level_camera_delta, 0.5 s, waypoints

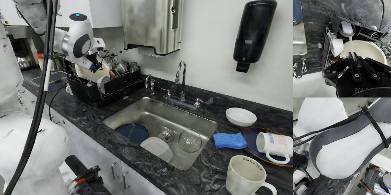R -322 276 898, -13 82 55, -90 -34 29, 10. Camera 507, -1 46 89, 100 2 0

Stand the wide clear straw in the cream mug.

R551372506499499501490
